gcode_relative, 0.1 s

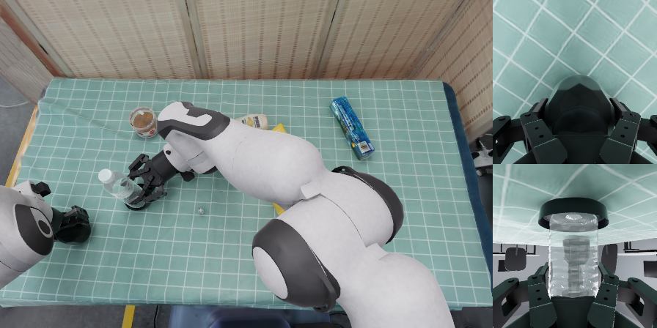R 475 296 74, -43 84 -34, -89 -46 0, 51. L 385 465 35, 1 1 -100, 51 -86 0, 70. Camera 224 -23 860, 37 0 -93, -5 -100 -2

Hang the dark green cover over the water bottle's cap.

T1 G91 G1 X0.0 Y0.0 Z0.0 A0.0 B0.0 C0.0 S12.0
T2 G91 G1 X-0.1 Y-0.4 Z12.6 A0.0 B0.0 C0.0 S30.7
